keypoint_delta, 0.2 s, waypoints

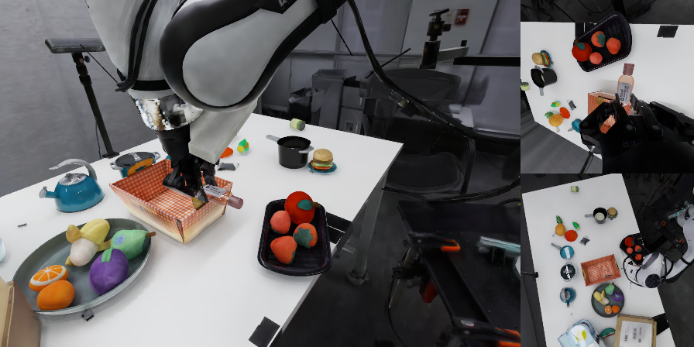R -105 276 434, 12 95 28, -40 30 -86, 30. Camera 459, -1 49 87, 100 2 0

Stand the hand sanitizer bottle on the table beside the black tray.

R521510469486509476510491528
